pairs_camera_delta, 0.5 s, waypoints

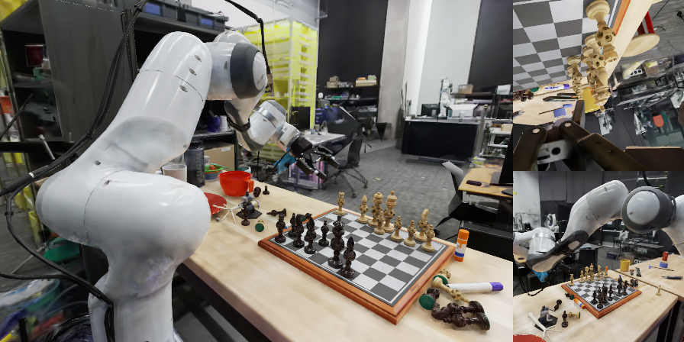R 252 6 934, 71 63 -32, 65 -42 63, 89. Camera 398, 0 -97 -25

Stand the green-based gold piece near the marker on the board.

done
